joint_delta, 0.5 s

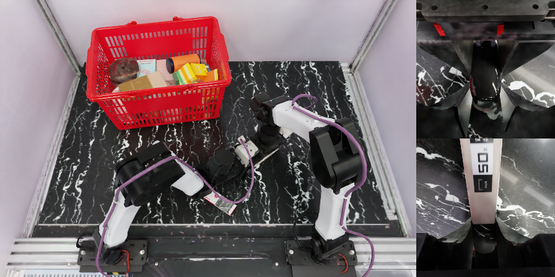R joints 23 112 78 -57 -1 77, 304 -135 36, -1 1 -100, -81 -59 1, 27. L joints -57 122 51 50 -2 -1, 291 -117 18, 55 -76 -35, -81 -59 0, 37. Camera -170 13 957, 51 1 -86, 0 -100 -1

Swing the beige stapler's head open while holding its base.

R442503611373446441493 L502500500498502500463
